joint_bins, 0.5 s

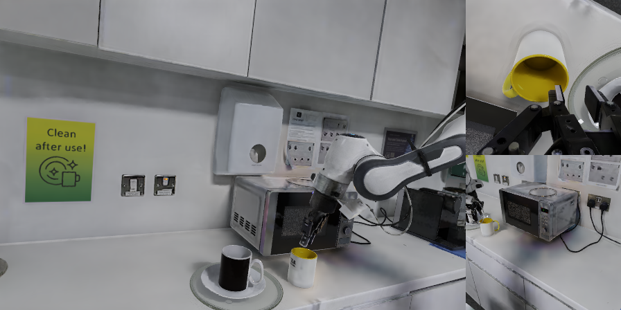R joints 25 -3 10 -124 -4 136 17, 486 335 153, 24 9 -97, -35 94 0, 29. Camera -121 975 474, 86 -50 -10, -49 -87 11

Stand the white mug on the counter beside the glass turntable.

done
